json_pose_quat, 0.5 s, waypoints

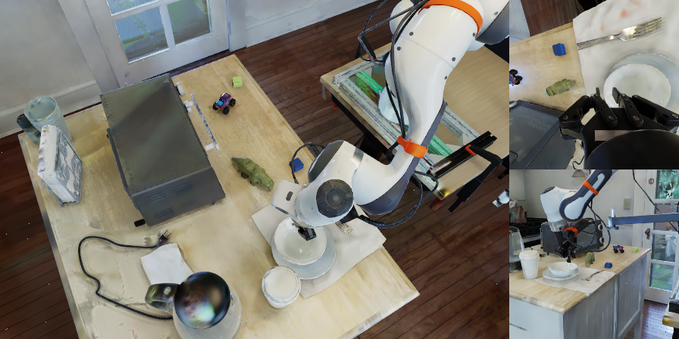R 566 159 74, -8 -35 -93, 15 92 -36, 35. Camera 898 475 1015, -29 -45 -85, -84 54 1
{"arm": {"position": [0.566, 0.159, 0.074], "rotation": [0.027, -0.081, -0.980, 0.179], "gripper": 0.035}}

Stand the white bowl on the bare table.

{"arm": {"position": [0.570, 0.158, 0.046], "rotation": [0.014, -0.083, -0.981, 0.173]}}
